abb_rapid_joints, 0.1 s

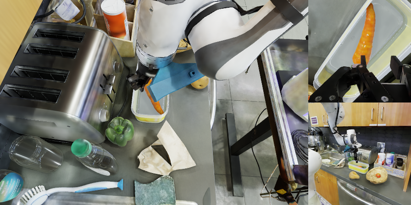R joints 12 9 -5 -135 -16 151 74, 537 49 95, 13 -13 -98, 82 58 4, 45. Camera 497 376 607, 3 -46 -89, -100 -7 0
MoveAbsJ [12.0,9.0,-5.3,-135.4,-15.6,150.9,74.0], vmax, fine, tool0;
g_MoveTo 44.5;

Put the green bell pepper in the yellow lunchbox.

MoveAbsJ [13.1,6.0,-2.6,-138.3,-16.7,152.2,64.0], vmax, fine, tool0;
g_MoveTo 83.9;
